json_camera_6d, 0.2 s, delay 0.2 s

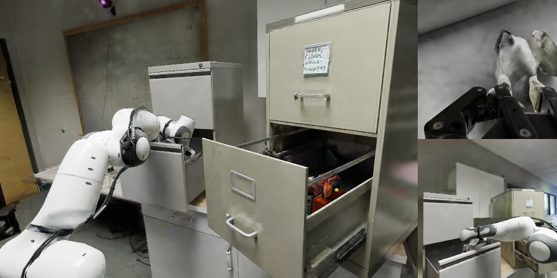R -214 217 1216, -34 93 15, -62 -34 71, 30. Camera 602, -6 -97 -24
{"arm": {"position": [-0.214, 0.217, 1.216], "rotation": [-0.708, -0.146, -0.691, -0.620, -0.340, 0.707], "gripper": 0.030}}

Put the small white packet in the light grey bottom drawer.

{"arm": {"position": [-0.212, 0.237, 1.228], "rotation": [-0.714, -0.148, -0.684, -0.607, -0.355, 0.711], "gripper": 0.000}}
